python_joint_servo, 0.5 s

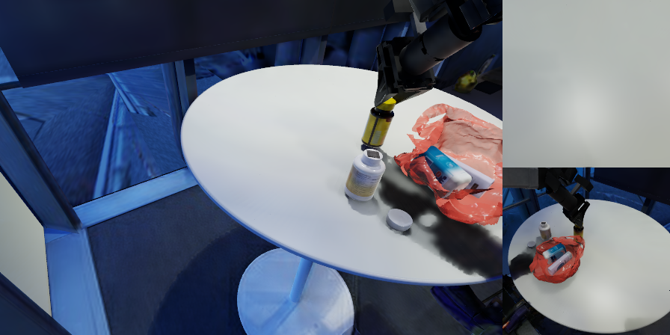R joints 2 136 122 -36 15 16, 585 -9 119, 63 -24 -74, -33 -94 2, 36. Camera 280 522 371, 65 -42 -64, -52 -86 4
arm.servo_j([0.040, 2.369, 2.130, -0.629, 0.264, 0.274])
arm.gripper.move(0.036)

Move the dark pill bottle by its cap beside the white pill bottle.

arm.servo_j([0.175, 2.335, 2.146, -0.691, 0.388, 0.426])
arm.gripper.move(0.000)
